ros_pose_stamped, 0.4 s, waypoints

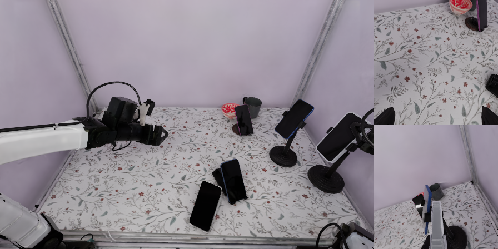R 243 -456 307, 98 11 -16, 4 -92 -39, 11. L 346 139 193, 64 -48 -60, -48 -86 18, 94. Camera -174 4 668, 76 3 -64, 2 -100 -2
right_pose: {position: {x: 0.2428, y: -0.4555, z: 0.3072}, orientation: {x: -0.754, y: 0.112, z: -0.626, w: 0.165}}
right_gripper: {position: 0.0114}
left_pose: {position: {x: 0.3458, y: 0.1389, z: 0.1930}, orientation: {x: 0.874, y: -0.185, z: 0.407, w: 0.191}}
left_gripper: {position: 0.0944}

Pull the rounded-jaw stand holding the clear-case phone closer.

right_pose: {position: {x: 0.2503, y: -0.4313, z: 0.3285}, orientation: {x: -0.765, y: 0.063, z: -0.610, w: 0.198}}
right_gripper: {position: 0.0000}
left_pose: {position: {x: 0.3458, y: 0.1388, z: 0.1932}, orientation: {x: 0.873, y: -0.185, z: 0.408, w: 0.191}}
